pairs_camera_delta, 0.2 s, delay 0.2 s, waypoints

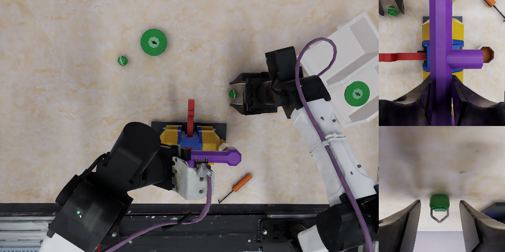R 129 -89 765, -30 -9 95, 3 99 10, 54. L -23 63 585, 67 -7 74, -2 99 11, 24. Camera 783, 3 11 -99

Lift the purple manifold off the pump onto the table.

R: position x=+0 y=+0 z=+1 rotation rx=-0.1 ry=+0.2 rz=+0.0 grip=+4 | L: position x=-50 y=-3 z=-34 rotation rx=+0.6 ry=+1.2 rz=-5.1 grip=-24
